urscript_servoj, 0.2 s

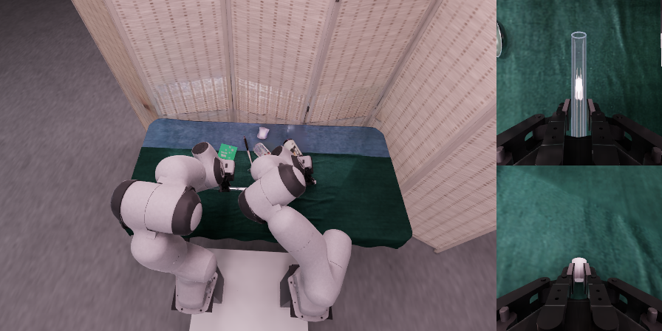R joints 66 44 -54 -133 -6 149 67, 494 -292 34, 0 -64 -77, -100 0 1, 11. L joints -16 -6 4 -156 -29 150 59, 389 141 121, -1 -26 -97, -100 0 0, 19. Camera -191 6 1254, 53 3 -85, 5 -100 0
servoj([1.1467, 0.7743, -0.9444, -2.3257, -0.1065, 2.6054, 1.1754]) # right
rq_move(222) # right
servoj([-0.2735, -0.1098, 0.0711, -2.7271, -0.5143, 2.6098, 1.0323]) # left
rq_move(199) # left

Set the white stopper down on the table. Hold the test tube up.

servoj([1.2036, 0.8529, -0.9587, -2.3225, -0.1205, 2.5868, 1.2422]) # right
rq_move(255) # right
servoj([-0.2735, -0.1095, 0.0718, -2.7265, -0.5131, 2.6090, 1.0323]) # left
rq_move(255) # left
